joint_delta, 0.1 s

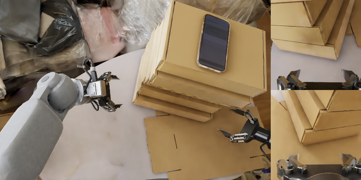R joints -91 41 25 81 6 15 -29, 329 -354 48, 56 47 -68, 78 -58 24, 88. L joints 48 -60 8 -75 11 -3 45, 444 45 48, 24 -69 -68, -97 -9 -24, 88. Camera 158 211 858, 33 -25 -91, -9 -97 23

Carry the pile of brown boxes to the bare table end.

R506504494503494491502500 L500493504501506505498500
